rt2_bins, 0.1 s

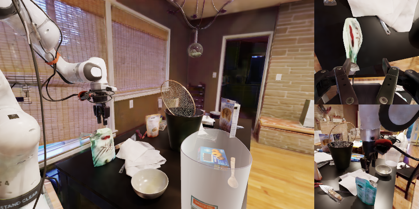R 368 183 254, -3 -10 -99, 3 -99 10, 63. Camera -6 -596 531, 71 68 -20, 70 -72 2

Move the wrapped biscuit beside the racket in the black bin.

0 129 132 126 128 128 128 72
